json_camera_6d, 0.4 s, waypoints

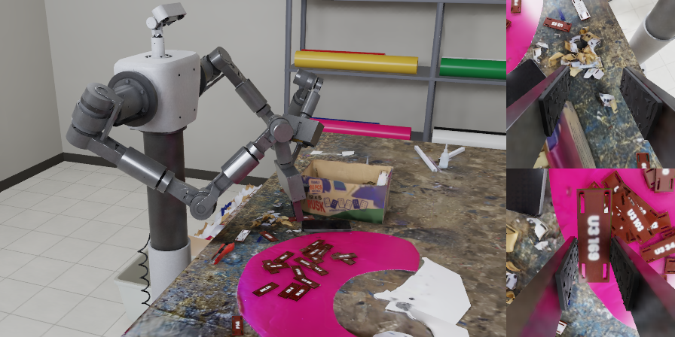R 144 149 1809, 23 90 38, 20 33 -92, 27. L 116 -22 2048, -40 91 -11, -73 -24 64, 43. Camera 868, 0 -94 -34
{"right": {"position": [0.144, 0.149, 1.809], "rotation": [0.952, -0.289, 0.099, 0.197, 0.334, -0.922], "gripper": 0.027}, "left": {"position": [0.116, -0.022, 2.048], "rotation": [-0.559, -0.337, -0.757, -0.727, -0.239, 0.644], "gripper": 0.043}}

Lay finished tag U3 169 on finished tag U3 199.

{"right": {"position": [0.086, 0.094, 1.882], "rotation": [0.775, -0.428, 0.466, 0.603, 0.279, -0.747], "gripper": 0.016}, "left": {"position": [0.115, 0.001, 1.958], "rotation": [-0.555, -0.336, -0.761, -0.733, -0.234, 0.638], "gripper": 0.044}}
